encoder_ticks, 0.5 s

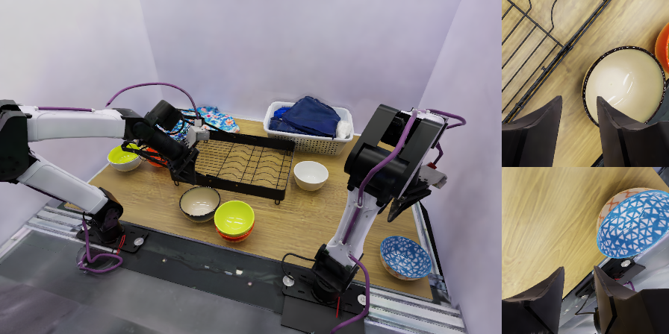R joints -29 93 74 -74 12 25, 201 -436 112, -16 -15 -98, -78 -59 22, 33. L joints -28 65 42 -32 21 8, 205 131 101, 30 -57 -77, -72 -66 21, 39. Camera -330 -207 652, 74 20 -65, 27 -96 0
1720,3111,2889,1207,2188,2329,33,1724,2789,2525,1686,2291,2139,39

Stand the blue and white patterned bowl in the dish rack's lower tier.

1697,3095,2828,1229,2223,2265,35,1723,2784,2523,1692,2304,2136,38
